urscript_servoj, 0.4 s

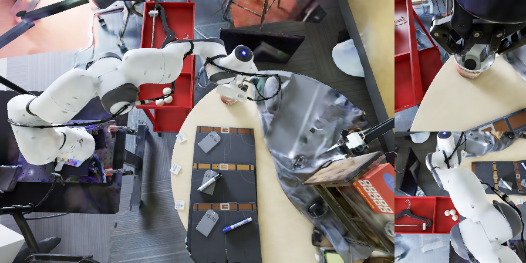R joints 28 63 -11 -60 12 121 -55, 723 279 66, 0 0 -100, 94 -35 0, 44. Camera 559 -212 1197, 0 24 -97, 100 0 0
servoj([0.4820, 1.0922, -0.1927, -1.0559, 0.2101, 2.1145, -0.9575])
rq_move(126)

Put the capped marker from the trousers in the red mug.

servoj([0.4807, 0.9752, -0.2056, -1.0935, 0.1891, 2.0210, -0.9488])
rq_move(158)
